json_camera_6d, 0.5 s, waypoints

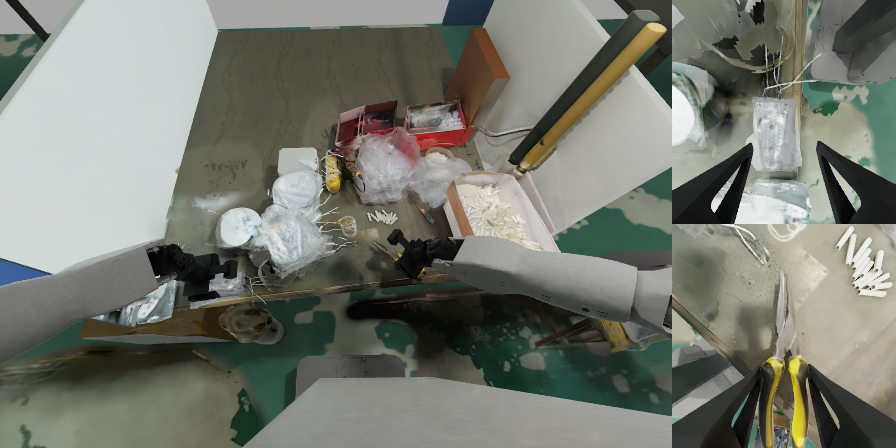R 210 117 870, -29 21 93, 63 -69 35, 53. L -339 167 774, 17 43 89, 11 89 -45, 75. Base. Head 0 63. Camera 880, -1 -45 -89
{"right": {"position": [0.210, 0.117, 0.870], "rotation": [-0.719, -0.693, -0.063, 0.634, -0.690, 0.350], "gripper": 0.053}, "left": {"position": [-0.339, 0.167, 0.774], "rotation": [0.979, -0.171, -0.106, 0.105, 0.885, -0.453], "gripper": 0.075}, "base": [0.000, 0.000, 0.000], "head": [0.000, 1.094]}

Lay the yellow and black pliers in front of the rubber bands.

{"right": {"position": [0.140, 0.126, 0.867], "rotation": [-0.877, -0.442, -0.188, 0.330, -0.839, 0.432], "gripper": 0.047}, "left": {"position": [-0.338, 0.167, 0.774], "rotation": [0.979, -0.170, -0.108, 0.104, 0.886, -0.453], "gripper": 0.076}, "base": [0.000, 0.000, -0.001], "head": [0.000, 1.094]}
